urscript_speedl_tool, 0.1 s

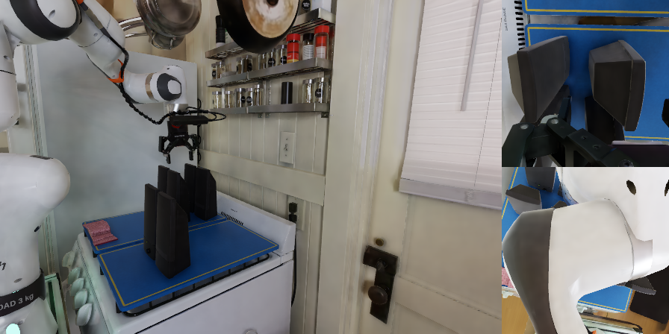R -268 160 986, 4 100 3, -77 5 -64, 87. Camera 444, 0 17 99, 100 -3 0

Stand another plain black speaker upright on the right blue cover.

speedl(in_tool([0.002, 0.006, 0.002, -0.02, -0.02, 0.02]), a=5)
rq_move(0)
